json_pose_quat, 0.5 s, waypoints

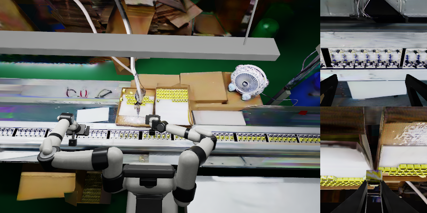R 470 7 64, 62 -3 -79, 4 100 -1, 17. L 308 479 119, 0 1 -100, -1 100 1, 89. Camera -111 -29 1288, 48 -1 -88, 2 -100 2
{"right": {"position": [0.470, 0.007, 0.064], "rotation": [0.327, 0.018, 0.945, -0.010], "gripper": 0.017}, "left": {"position": [0.308, 0.479, 0.119], "rotation": [0.002, -0.003, 1.000, 0.005], "gripper": 0.089}}

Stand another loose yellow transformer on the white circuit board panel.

{"right": {"position": [0.384, 0.200, 0.053], "rotation": [0.330, 0.011, 0.944, -0.003], "gripper": 0.009}, "left": {"position": [0.307, 0.479, 0.119], "rotation": [0.001, -0.003, 1.000, 0.005]}}
